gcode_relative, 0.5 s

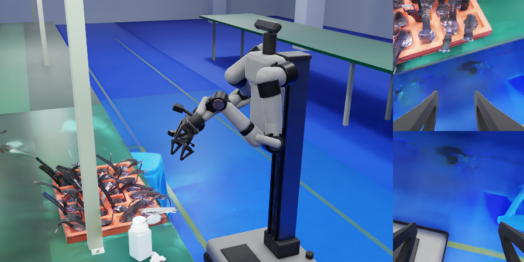R 367 -286 -85, 56 13 -82, 21 -98 -2, 90. L 497 111 172, 70 -23 -68, -31 -95 0, 39. Base. Camera 1032 1765 834, -33 -88 -34, -94 35 0

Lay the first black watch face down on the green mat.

T1 G91 G1 X0.0 Y0.0 Z0.0 A0.0 B0.0 C0.0 S89.4
T2 G91 G1 X0.0 Y0.0 Z0.0 A0.0 B0.0 C0.0 S37.8
M100 (base) 23.7 -3.2 0.0
